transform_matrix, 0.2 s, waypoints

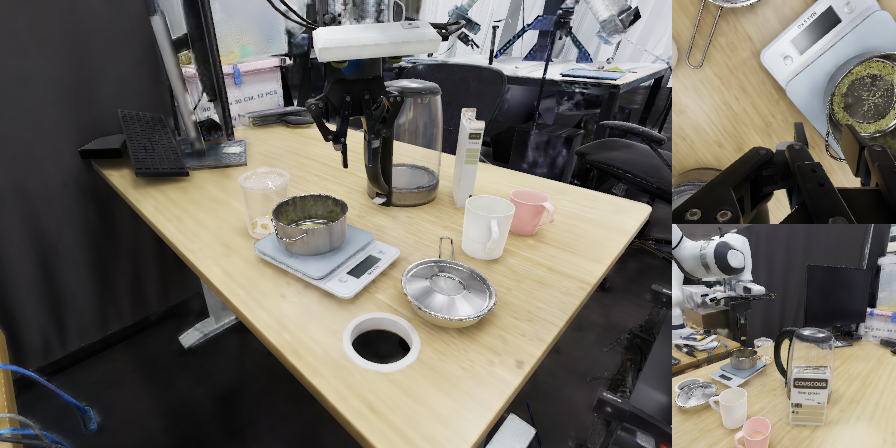R 577 157 163, -1 -3 -100, 53 85 -3, 32. Camera 202 527 344, 66 -57 -49, -67 -74 -3
matrix: -0.846 0.533 -0.007 0.577 0.533 0.846 -0.028 0.157 -0.009 -0.027 -1.000 0.163; gripper: 0.032

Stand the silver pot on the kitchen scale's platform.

matrix: -0.850 0.526 -0.004 0.570 0.526 0.850 -0.003 0.161 0.002 -0.004 -1.000 0.167
